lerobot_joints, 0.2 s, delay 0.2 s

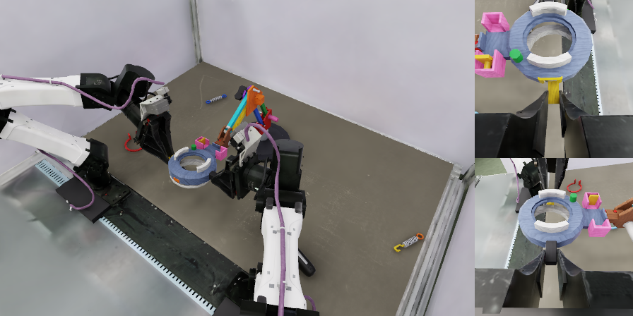R joints 28 43 29 -10 -63 -14, 117 -77 209, -6 98 -19, 99 3 -14, 16. L joints -36 47 37 -29 50 21, 106 78 191, -5 -92 -39, -98 -2 17, 16. Camera -230 -399 776, 54 42 -73, 60 -80 -1
{"right_j1.pos": 27.8, "right_j2.pos": 43.1, "right_j3.pos": 29.0, "right_j4.pos": -10.0, "right_j5.pos": -62.7, "right_j6.pos": -14.4, "right_grip.pos": 19, "left_j1.pos": -35.9, "left_j2.pos": 46.5, "left_j3.pos": 36.7, "left_j4.pos": -28.8, "left_j5.pos": 50.2, "left_j6.pos": 21.2, "left_grip.pos": 18}

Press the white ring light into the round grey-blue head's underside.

{"right_j1.pos": 27.8, "right_j2.pos": 43.1, "right_j3.pos": 29.0, "right_j4.pos": -10.0, "right_j5.pos": -62.7, "right_j6.pos": -14.4, "right_grip.pos": 0, "left_j1.pos": -36.2, "left_j2.pos": 46.8, "left_j3.pos": 37.1, "left_j4.pos": -27.7, "left_j5.pos": 48.5, "left_j6.pos": 20.8, "left_grip.pos": 0}
